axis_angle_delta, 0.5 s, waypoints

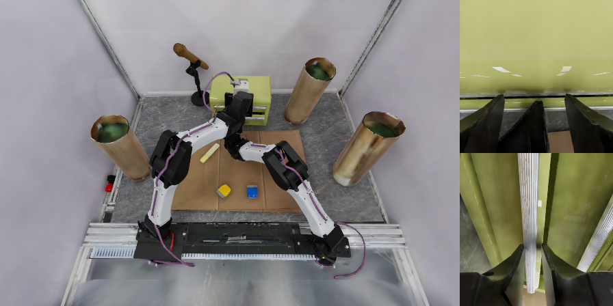R 537 39 72, 97 8 -25, 25 2 97, 19. L 539 36 157, 93 1 -36, 1 -100 -1, 64. Camera -98 6 853, 49 7 -87, 8 -100 -3

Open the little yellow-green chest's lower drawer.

right position: -1.6 0.4 -0.4; rotation: -0.78 0.54 -0.31 1.2; gripper: 0.0
left position: 0.8 0.2 1.0; rotation: -0.51 -0.83 0.23 3.0; gripper: 6.3
